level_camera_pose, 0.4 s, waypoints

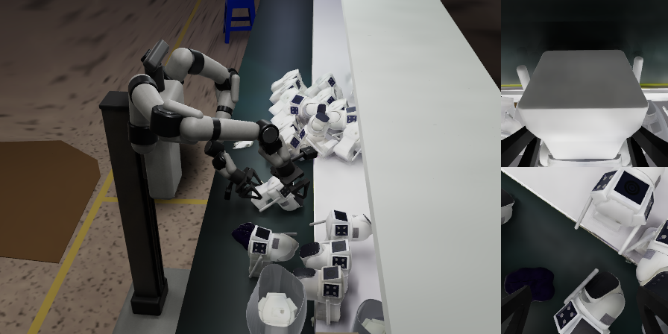R 143 978 1311, 37 91 19, 48 -2 -88, 89. L 36 1204 1594, 80 59 -7, 9 -1 100, 71. Camera 1278, 0 56 83, 100 0 0
R536745578537591519548498412089 L509801649580559493509499600071

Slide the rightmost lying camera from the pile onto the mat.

R536745578537591519548498412090 L508801648581559495508498600030
